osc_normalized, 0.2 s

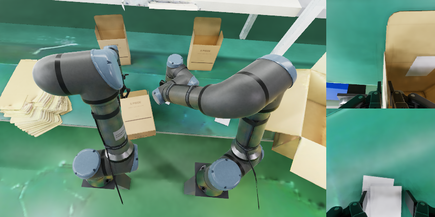R 488 -43 13, 2 2 -100, -38 -92 -3, 67. L 374 236 48, -68 -18 -71, 26 -97 0, 15. Camera -120 -22 955, 47 1 -88, 7 -100 2

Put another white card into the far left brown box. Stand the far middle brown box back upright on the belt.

[0.000, 0.000, 0.000, 0.000, 0.000, 0.000, -0.49, 0.000, 0.000, 0.000, 0.000, 0.000, 0.000, 0.69]
